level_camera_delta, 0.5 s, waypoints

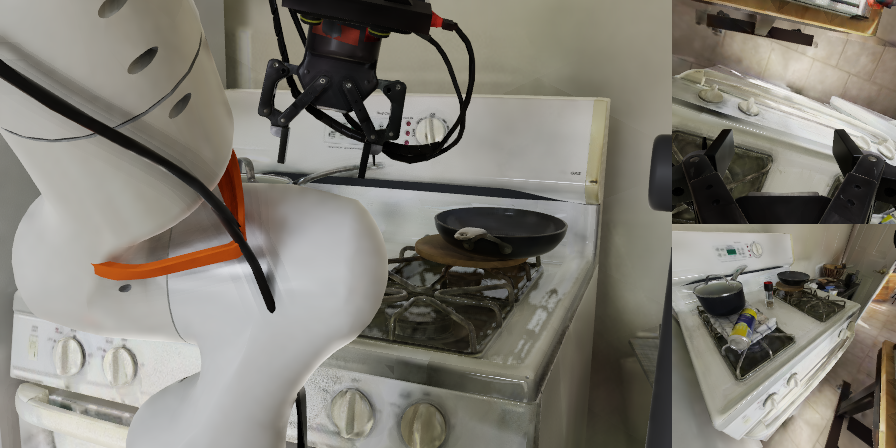R -16 119 803, -18 98 -4, -98 -18 4, 80. Camera 358, 0 22 98, 100 0 0

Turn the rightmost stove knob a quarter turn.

R583640486501537483467
